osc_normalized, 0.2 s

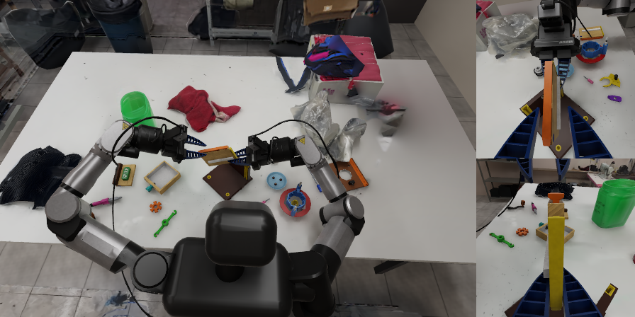R 440 25 181, -3 95 -31, 100 5 6, 12. L 418 126 267, 15 -86 -48, -99 -11 -12, 33. Camera -130 -32 1051, 55 3 -83, 5 -100 0

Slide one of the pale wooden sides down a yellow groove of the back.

[-0.006, -0.012, -0.006, -0.007, -0.029, 0.018, 1.00, 0.009, -0.019, -0.006, -0.027, 0.021, -0.013, 0.33]
